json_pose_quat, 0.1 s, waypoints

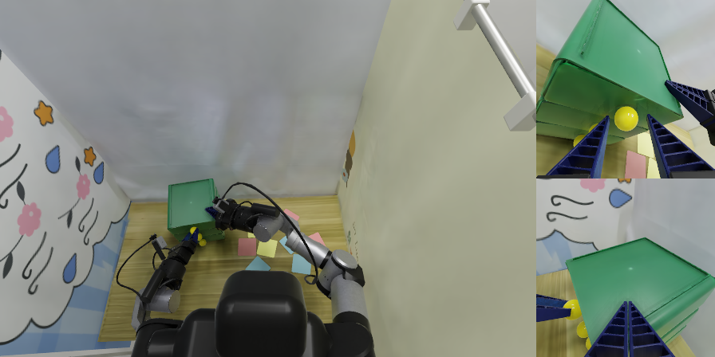R 468 216 222, 32 90 -30, 94 -34 0, 4. L 387 270 190, 92 -14 -35, 14 -73 66, 49. Camera 38 -48 1266, 48 3 -88, 2 -100 -2
{"right": {"position": [0.468, 0.216, 0.222], "rotation": [0.340, -0.658, -0.463, -0.487], "gripper": 0.004}, "left": {"position": [0.387, 0.270, 0.190], "rotation": [0.257, 0.781, 0.259, 0.506], "gripper": 0.049}}

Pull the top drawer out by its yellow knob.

{"right": {"position": [0.468, 0.216, 0.219], "rotation": [0.341, -0.658, -0.462, -0.487]}, "left": {"position": [0.388, 0.271, 0.188], "rotation": [0.259, 0.781, 0.260, 0.505], "gripper": 0.019}}
